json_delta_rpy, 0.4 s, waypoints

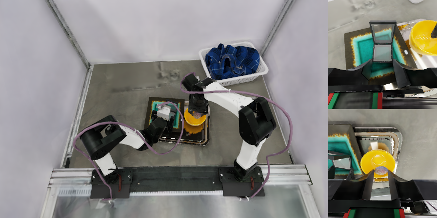R 297 -125 88, 25 -8 -97, -16 -99 4, 43. L 288 41 37, 85 -33 -41, -37 -93 -1, 67. Camera -167 7 938, 50 4 -86, -1 -100 -5

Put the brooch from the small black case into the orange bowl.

{"right": {"position": {"x": 3.0, "y": 8.1, "z": -35.1}, "rotation": {"roll": 1.3, "pitch": -1.0, "yaw": 0.0}, "grip": 0.37}, "left": {"position": {"x": 0.0, "y": -0.1, "z": 0.1}, "grip": 0.65}}
